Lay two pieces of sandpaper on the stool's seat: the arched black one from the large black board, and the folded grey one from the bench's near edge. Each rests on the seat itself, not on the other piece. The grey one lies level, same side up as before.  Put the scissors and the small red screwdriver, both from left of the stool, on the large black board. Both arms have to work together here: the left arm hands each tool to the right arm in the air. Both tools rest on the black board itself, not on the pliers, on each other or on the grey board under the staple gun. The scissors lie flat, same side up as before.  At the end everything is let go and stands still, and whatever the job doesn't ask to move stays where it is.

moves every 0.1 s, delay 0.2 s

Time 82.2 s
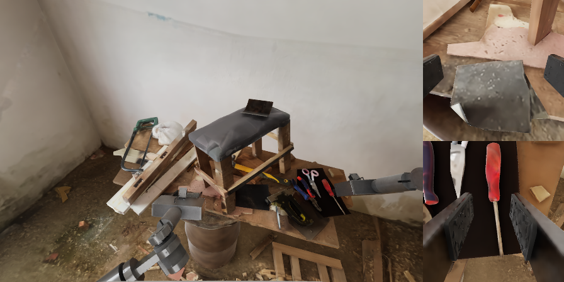C540 R629669368496586551600501507033e645647266 L480678371512559580599495489094e416660260 E500540

L500503501500499500500
L500502500e506500495
L500502500e505500495
L501503500500499499500
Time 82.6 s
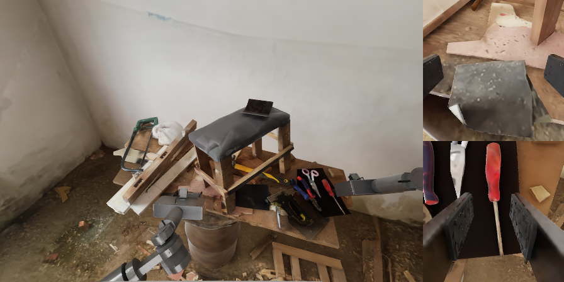C540 R629669368496586551600501507033e645647266 L480679372510559580599494491094e417660260 E500540

L500503500
L500503500
L500503501
L500504500500499500500
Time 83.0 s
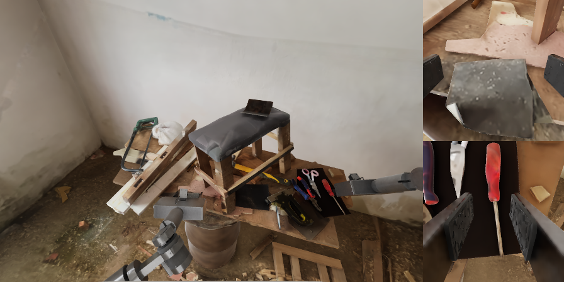C540 R629669368496586551600501507033e645647266 L480680372510559580599494492094e418661258 E500540

L500504500
L500503500
L501502500
L500503500
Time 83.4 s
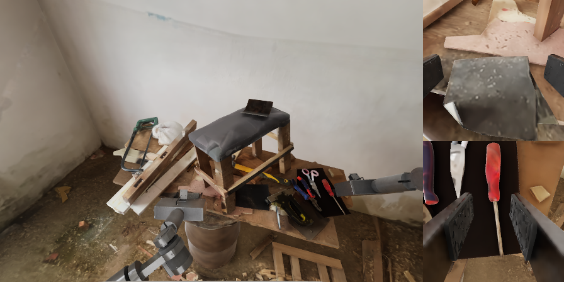C540 R629669368496586551600501507033e645647266 L480681372509559580600494493094e418661258 E500540

L500503500
L500503500
L500503500
L500503500
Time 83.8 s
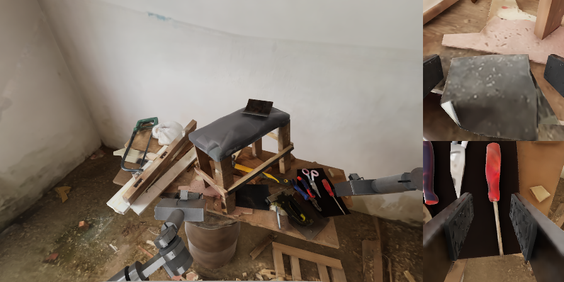C540 R629669368496586551600501507033e645647266 L480682372509559580600494493094e418661258 E500540

L500503500
L500503500
L500503500
L500503500
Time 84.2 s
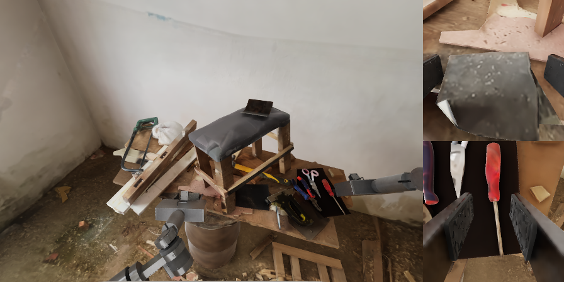C540 R629669368496586551600501507033e645647266 L481683372510558581600494493094e418661257 E500540

L500500500
L500500500
hold
L500500499
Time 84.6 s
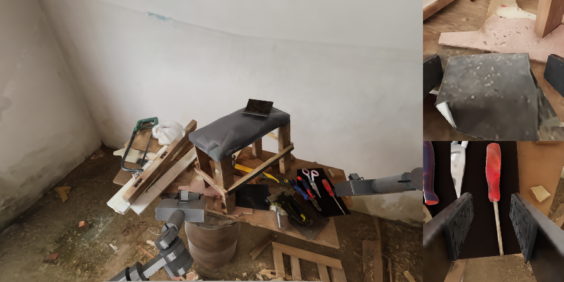C540 R629669368496586551600501507033e645647266 L481683372510558581600494493094e418661257 E500540

L500499499
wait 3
L500500500500500500495
L500500500500500500495
L500500500500500500495
